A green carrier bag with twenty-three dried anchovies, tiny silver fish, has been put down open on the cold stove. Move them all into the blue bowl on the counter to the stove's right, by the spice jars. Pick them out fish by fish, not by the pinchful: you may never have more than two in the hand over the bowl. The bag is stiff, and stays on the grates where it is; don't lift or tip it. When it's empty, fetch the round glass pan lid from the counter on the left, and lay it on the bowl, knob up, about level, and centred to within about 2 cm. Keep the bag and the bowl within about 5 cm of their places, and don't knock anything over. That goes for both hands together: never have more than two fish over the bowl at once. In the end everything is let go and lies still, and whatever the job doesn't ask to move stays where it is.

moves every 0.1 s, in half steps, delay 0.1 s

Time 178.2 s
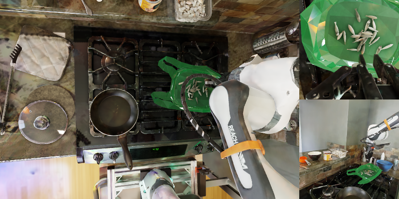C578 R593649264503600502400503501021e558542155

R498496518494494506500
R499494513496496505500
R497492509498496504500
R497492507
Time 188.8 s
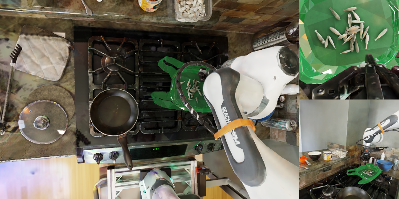C578 R589657270498600499408499538000e559545163

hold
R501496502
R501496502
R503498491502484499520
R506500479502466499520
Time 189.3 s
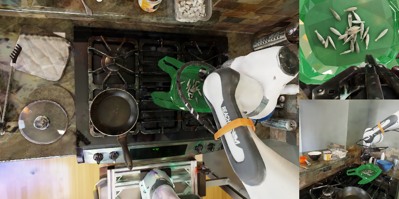C578 R589657270498600499407499538001e559545163

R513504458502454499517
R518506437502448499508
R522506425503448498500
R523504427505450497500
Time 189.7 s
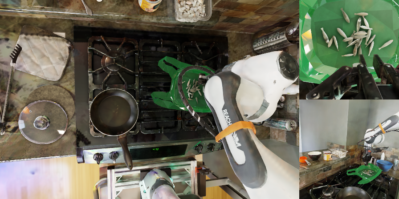C578 R591659265497600498401498517020e559544162

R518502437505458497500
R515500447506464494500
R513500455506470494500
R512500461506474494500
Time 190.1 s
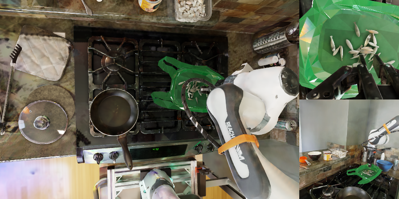C578 R593660257497600498400497496020e559543156

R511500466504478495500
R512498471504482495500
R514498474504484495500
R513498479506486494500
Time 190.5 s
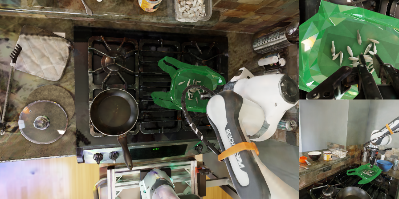C578 R594660253497600498401497486020e559542153

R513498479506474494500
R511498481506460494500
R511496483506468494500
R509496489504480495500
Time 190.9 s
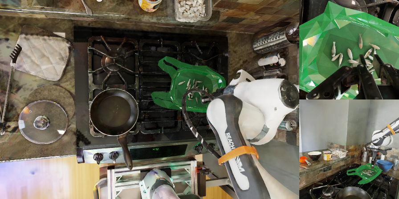C578 R594661251497600498404497474020e559542151

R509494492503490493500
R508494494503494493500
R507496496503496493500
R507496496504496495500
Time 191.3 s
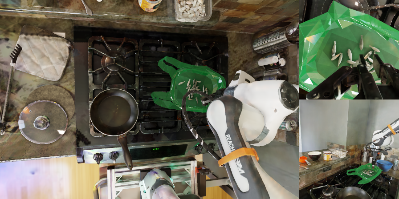C578 R595661250498600498405498468020e559542150

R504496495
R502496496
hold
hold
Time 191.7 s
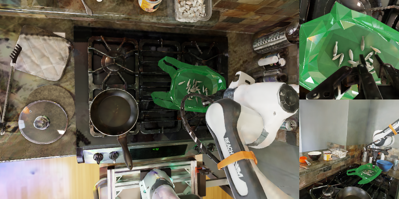C578 R595660249500600500406500467020e558541149

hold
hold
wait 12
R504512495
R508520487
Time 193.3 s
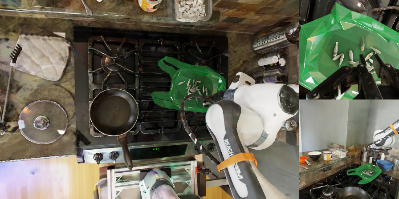C578 R595660249500600500406500467020e558541149

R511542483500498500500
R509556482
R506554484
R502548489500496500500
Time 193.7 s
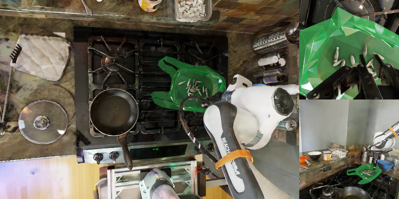C578 R597665247500600500406500466020e559542150

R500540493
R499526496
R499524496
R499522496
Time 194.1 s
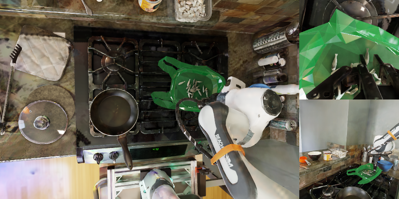C578 R597672247501600499406500465020e560542153

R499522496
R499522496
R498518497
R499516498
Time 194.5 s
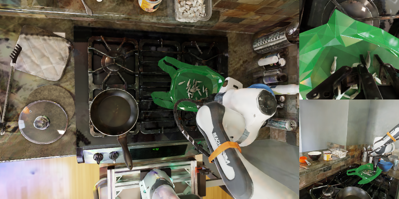C578 R597675246501600499407501464020e560543155

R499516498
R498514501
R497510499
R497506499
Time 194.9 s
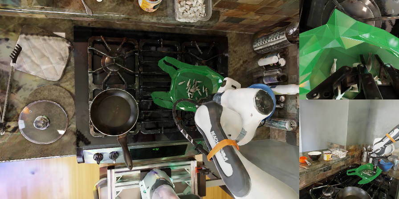C578 R597677246501600499407501464020e560543157

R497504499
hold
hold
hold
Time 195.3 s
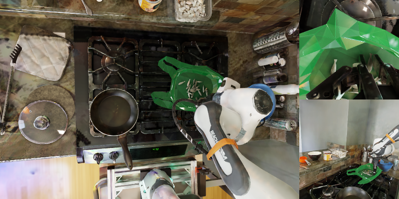C578 R598677246501600499407501464020e560543157

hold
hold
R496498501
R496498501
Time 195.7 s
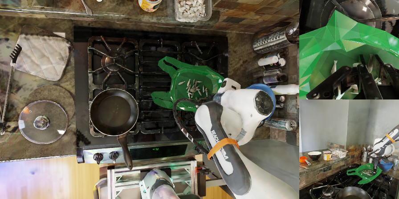C578 R598678246500600500406500465020e560543157

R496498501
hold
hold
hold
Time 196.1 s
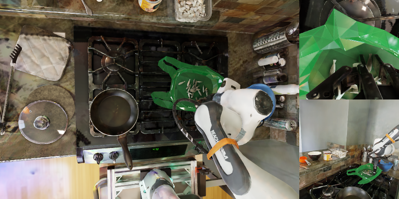C578 R597678246500600500406500465020e560543157

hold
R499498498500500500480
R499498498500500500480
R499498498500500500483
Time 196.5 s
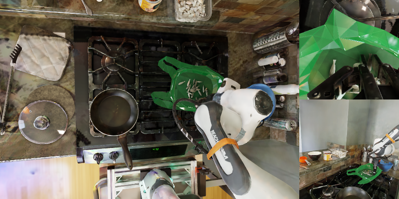C578 R597678246500600500406500465012e560543157

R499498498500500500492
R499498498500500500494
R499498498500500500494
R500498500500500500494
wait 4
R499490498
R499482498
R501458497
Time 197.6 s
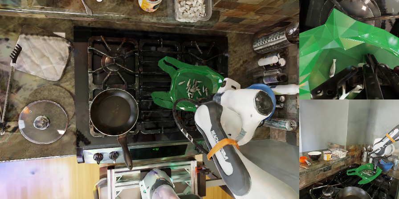C578 R597677247500600500406500465005e560543156

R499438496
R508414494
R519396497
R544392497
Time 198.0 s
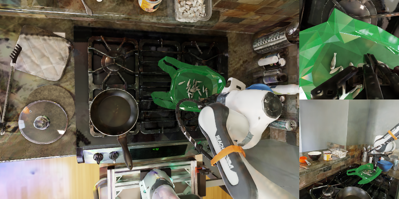C578 R597669247499600502406500465005e559542151

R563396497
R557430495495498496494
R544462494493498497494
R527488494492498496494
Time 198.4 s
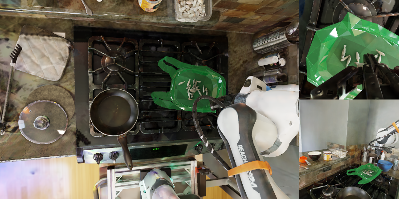C578 R602655247498600503406500466005e559541145

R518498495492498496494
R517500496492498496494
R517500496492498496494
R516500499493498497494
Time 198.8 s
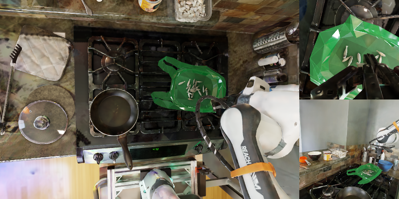C578 R603654246499600502406500465005e559541144

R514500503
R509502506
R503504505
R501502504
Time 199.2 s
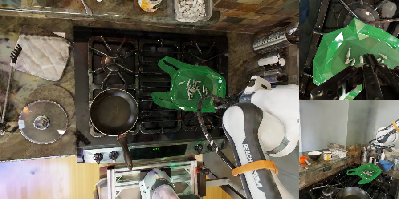C578 R605654246500600500406500465005e559541145

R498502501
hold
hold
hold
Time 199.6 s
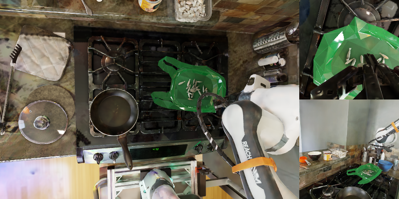C578 R605654247500600500407500464005e559541147

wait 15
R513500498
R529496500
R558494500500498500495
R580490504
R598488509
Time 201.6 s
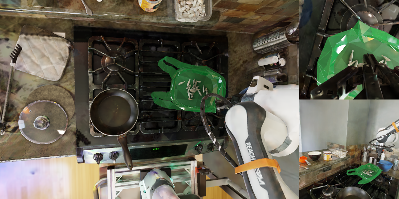C578 R608654245500600500407500464005e559541146

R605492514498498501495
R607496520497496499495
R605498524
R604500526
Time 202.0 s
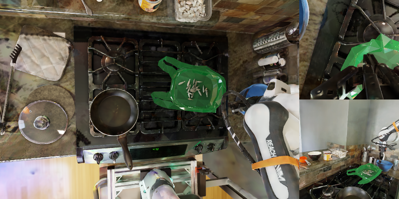C578 R623651244501600501407501462005e562542149

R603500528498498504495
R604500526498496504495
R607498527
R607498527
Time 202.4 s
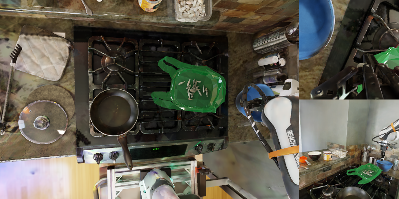C578 R637650244501600500408501460005e566543155

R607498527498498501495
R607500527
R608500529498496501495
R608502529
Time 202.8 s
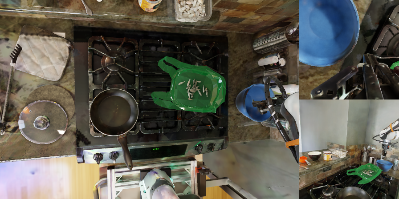C578 R651648244501600500409501459005e570546162

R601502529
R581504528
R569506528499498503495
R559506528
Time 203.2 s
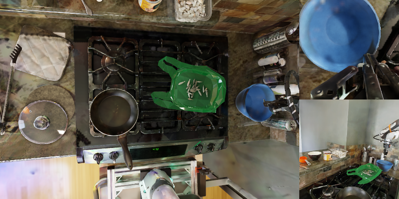C578 R664647244501600500409501458005e576550167

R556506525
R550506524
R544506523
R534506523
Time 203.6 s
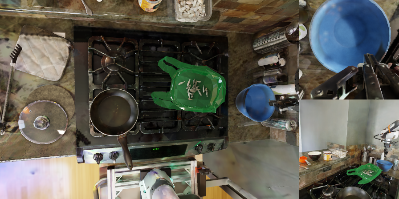C578 R670646245501600500409501457005e579552171

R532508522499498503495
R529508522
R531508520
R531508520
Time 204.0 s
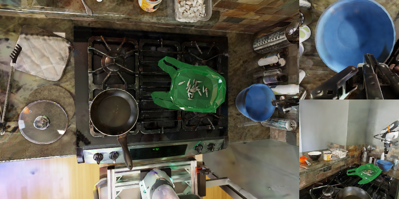C578 R673646245500600500410500457005e581554172

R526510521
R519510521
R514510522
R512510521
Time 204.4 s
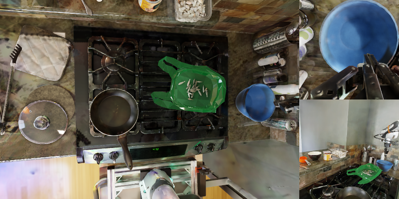C578 R676646245500600499410500457005e582555174

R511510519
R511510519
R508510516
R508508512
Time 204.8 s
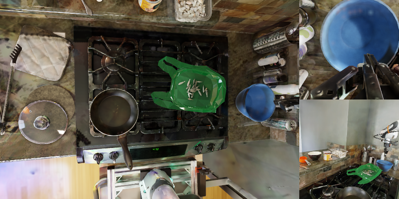C578 R676646247500600500410500457005e583556175

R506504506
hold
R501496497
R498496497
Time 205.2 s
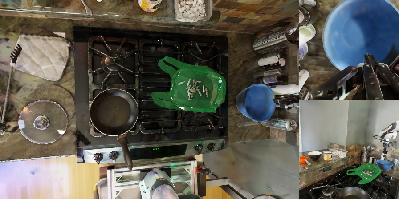C578 R677647248499600500410499457005e584558176

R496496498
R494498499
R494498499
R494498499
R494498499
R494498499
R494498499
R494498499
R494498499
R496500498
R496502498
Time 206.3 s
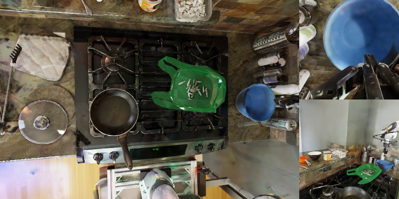C578 R678647248500600500410499457005e584558176

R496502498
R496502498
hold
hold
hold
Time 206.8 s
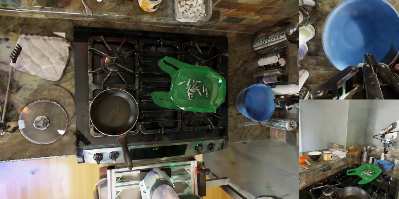C578 R677647248499600500410499457005e584557176

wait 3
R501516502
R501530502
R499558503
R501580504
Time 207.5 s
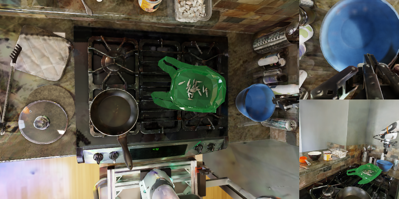C578 R676649247499600499410498457005e584557176

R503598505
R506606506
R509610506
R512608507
